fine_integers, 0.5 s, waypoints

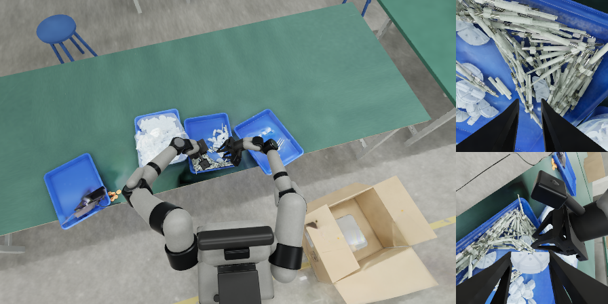R 440 32 118, -10 86 -50, 40 49 78, 39. L 478 134 49, 15 -13 -98, -39 90 -18, 25. Camera -49 16 1284, 39 -2 -92, -7 -100 -1
43967,3150,11766,-4333,-24537,-13859,3941,47847,13449,4922,-6264,29500,-2351,2455

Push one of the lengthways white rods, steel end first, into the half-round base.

44809,2369,12330,-466,-27760,-13539,1,47854,13462,4905,-6264,29500,-2351,2458
